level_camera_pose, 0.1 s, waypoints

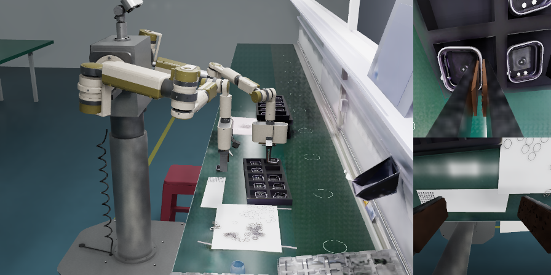R 68 719 1681, 0 100 0, -11 0 -99, 84. L 276 828 1985, 1 100 -1, -99 1 15, 3. Camera 869, 0 34 94, 100 0 0
R517680670500600500489500401084 L569707746501600499401501515003

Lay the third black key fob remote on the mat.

R517680670500600500489500401083 L569702746500600499401501515000
